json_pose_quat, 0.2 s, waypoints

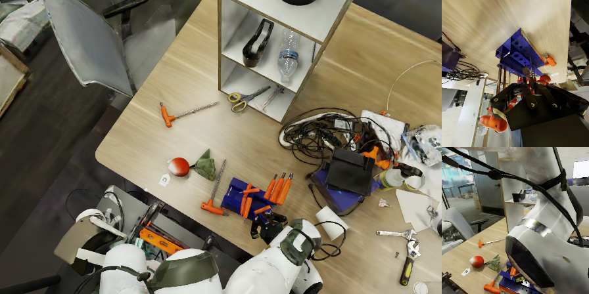R 391 -195 147, 36 59 -72, -83 56 3, 10. Camera 251 -115 1345, 22 13 -97, 54 -84 1
{"arm": {"position": [0.391, -0.195, 0.147], "rotation": [0.322, -0.431, 0.821, 0.190], "gripper": 0.010}}

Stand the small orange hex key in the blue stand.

{"arm": {"position": [0.391, -0.197, 0.141], "rotation": [0.314, -0.438, 0.822, 0.185], "gripper": 0.000}}
